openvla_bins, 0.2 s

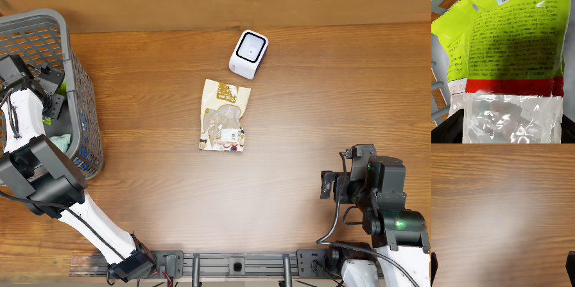R 316 78 767, 2 -26 96, 100 -2 -2, 99. L -492 -112 909, -32 -1 95, 90 30 31, 60. Camera 904, -3 -33 -95

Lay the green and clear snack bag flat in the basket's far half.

128 128 128 128 128 128 247 128 130 130 127 130 128 138
